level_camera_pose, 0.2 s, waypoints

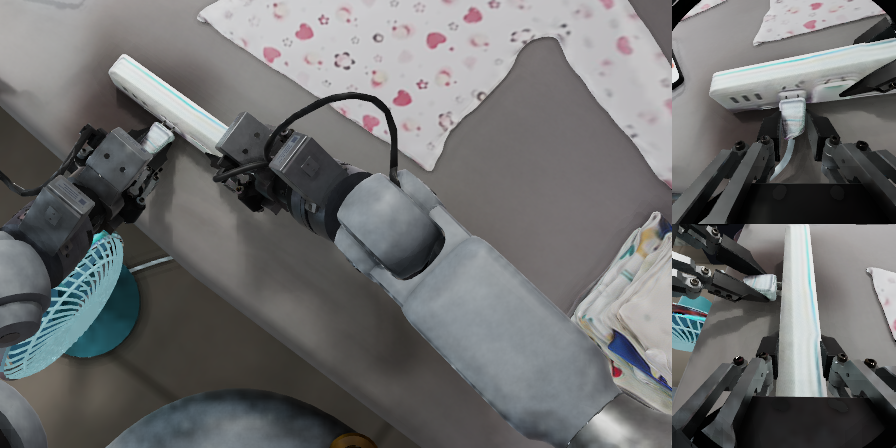R -128 1130 298, -60 67 44, 59 0 81, 32. L -199 1124 301, 38 66 65, 76 18 -62, 26. Camera 1149, 0 98 18, 100 0 0
R468782324440567544559500581032 L450781325538566565576518438026

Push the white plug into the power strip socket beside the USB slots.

R468782324440567543558500581000 L451781326538566565576518438000
